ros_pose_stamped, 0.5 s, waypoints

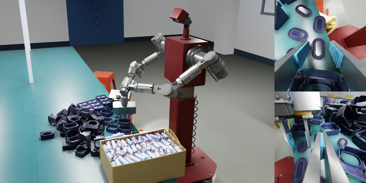R 475 -42 63, 48 78 -41, 85 -52 0, 0. L 430 8 17, -17 -54 -82, -95 30 1, 43. Camera 943 1681 840, -32 -88 -34, -94 34 0
right_pose: {position: {x: 0.4751, y: -0.0421, z: 0.0628}, orientation: {x: -0.731, y: -0.411, z: -0.476, w: 0.265}}
right_gripper: {position: 0.0000}
left_pose: {position: {x: 0.4297, y: 0.0084, z: 0.0165}, orientation: {x: 0.567, y: -0.768, z: 0.175, w: 0.243}}
left_gripper: {position: 0.0431}

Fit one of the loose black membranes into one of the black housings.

left_pose: {position: {x: 0.4314, y: 0.0087, z: 0.0165}, orientation: {x: 0.568, y: -0.766, z: 0.178, w: 0.243}}
left_gripper: {position: 0.0220}
